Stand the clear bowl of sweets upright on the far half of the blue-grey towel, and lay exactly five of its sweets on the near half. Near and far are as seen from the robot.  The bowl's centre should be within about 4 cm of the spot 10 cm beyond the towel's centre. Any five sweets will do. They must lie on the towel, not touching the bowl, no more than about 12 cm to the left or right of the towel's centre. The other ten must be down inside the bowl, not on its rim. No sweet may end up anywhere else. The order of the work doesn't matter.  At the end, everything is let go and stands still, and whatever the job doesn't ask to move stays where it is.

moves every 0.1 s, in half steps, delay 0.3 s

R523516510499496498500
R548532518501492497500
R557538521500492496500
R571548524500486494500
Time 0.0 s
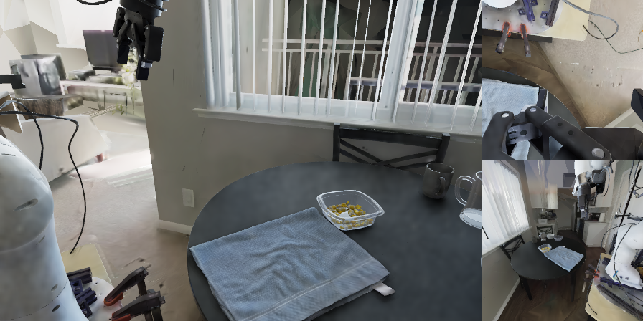C525 R444530414470595503437478575085e389478322

R580552525502482493500
R586552527501478491500
R570540520502482493500
R570538520501480491500
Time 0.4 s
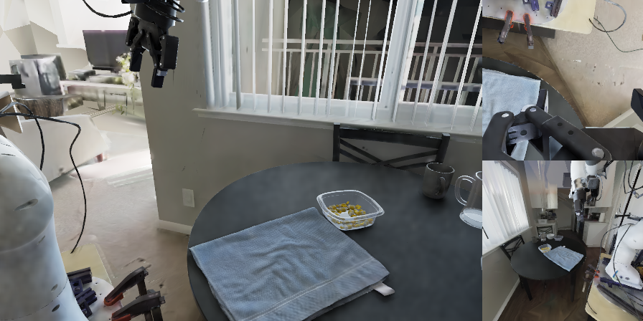C525 R451535417472596502434479572085e393476325

R576538524503478490500
R584540528502476489500
R569530523501480491500
R571534524501480491495
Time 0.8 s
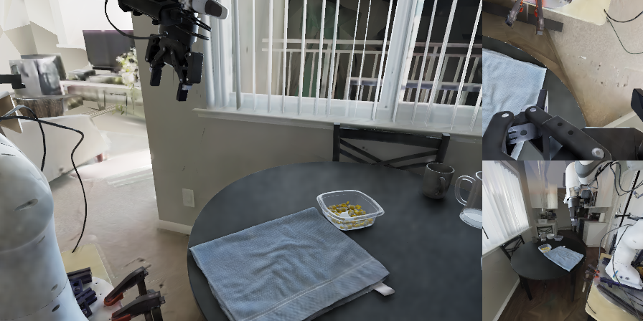C525 R461543421475597501427481565085e399473331

R577536528501478491495
R586540529502476489495
R571532524501480491500
R574534525501480491495
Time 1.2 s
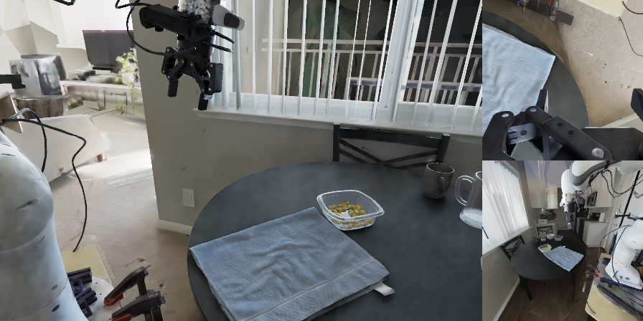C525 R471549424479598499420484557083e404471336

R577536528501478491495
R587540531502474489500
R572532526501480491500
R575536527501480491500
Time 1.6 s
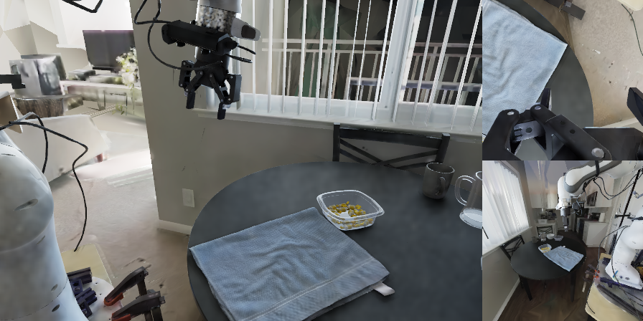C525 R480555428484599498414487549077e411470342

R579538527500478489500
R587542531502476489500
R572534526501480491500
R574536525501480491492
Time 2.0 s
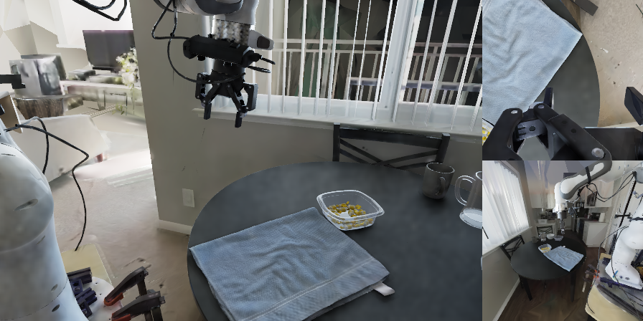C525 R490562431488599498409490540075e417470348

R581536527500478489492
R589540530502474489494
R576532524501480491500
R578536525501480491500
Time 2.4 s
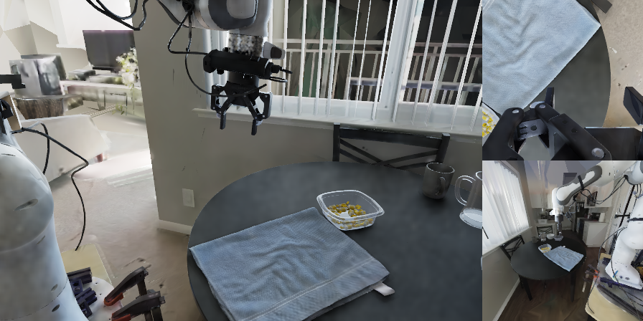C525 R499568435492600497405493531069e423471354

R583538526500478489500
R591542529502476489500
R576534524501480491500
R580536523500480489491
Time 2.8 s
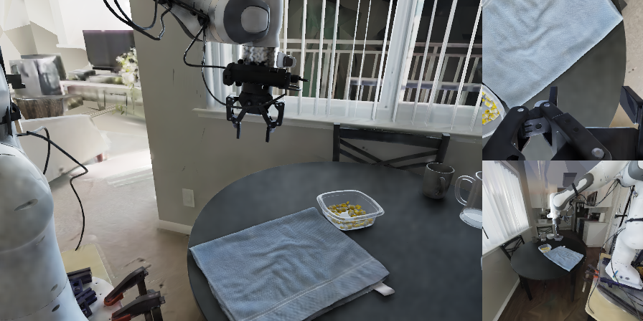C525 R509574439496600498402497521066e430472360

R585538525500478489491
R591542529501476487494
R576534524501480491500
R578538525501480491496
